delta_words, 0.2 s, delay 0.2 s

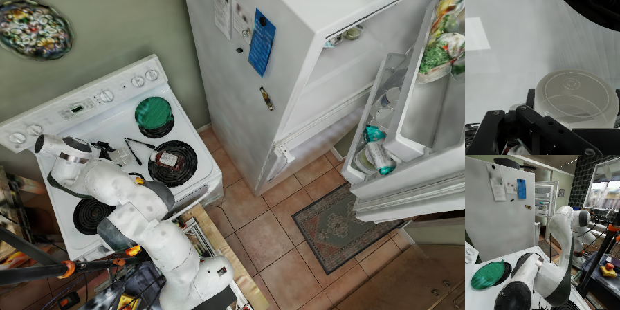R -557 1043 363, 34 93 16, -44 1 90, 84. Camera 1073, 0 94 35, 100 0 0

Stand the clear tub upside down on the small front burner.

R right 3 near 2 tipaway 0 close 46
